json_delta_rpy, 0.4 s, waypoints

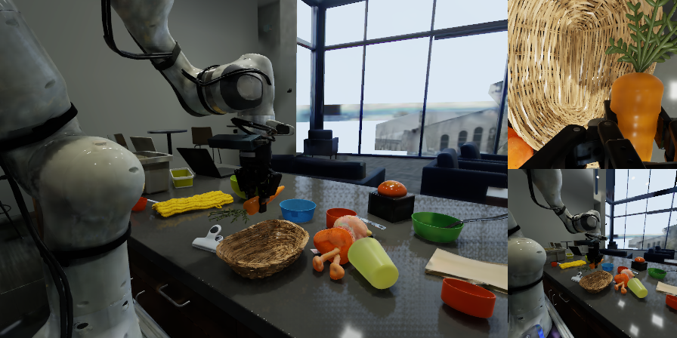R 359 -31 122, -5 -3 -100, 4 100 -3, 32. Camera -112 -447 342, 73 65 -20, 66 -75 -2

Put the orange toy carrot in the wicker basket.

{"arm": {"position": {"x": -42.9, "y": -50.0, "z": -7.5}, "rotation": {"roll": 0.1, "pitch": -0.1, "yaw": 0.2}, "grip": 0.00}}
